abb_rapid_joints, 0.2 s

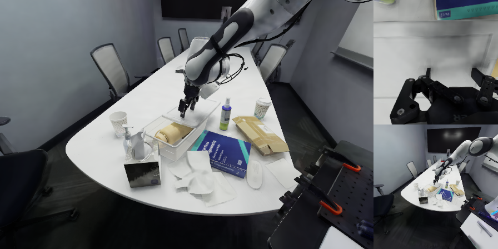R joints 4 56 1 -85 1 150 -16, 736 76 125, 14 6 -99, -32 95 1, 87. Camera 209 520 537, 63 -53 -57, -63 -78 3
MoveAbsJ [3.6,55.8,1.5,-84.9,1.0,149.5,-16.3], vmax, fine, tool0;
g_MoveTo 86.8;

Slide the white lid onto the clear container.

MoveAbsJ [5.3,58.0,1.2,-83.9,0.8,151.9,-14.7], vmax, fine, tool0;
g_MoveTo 87.2;
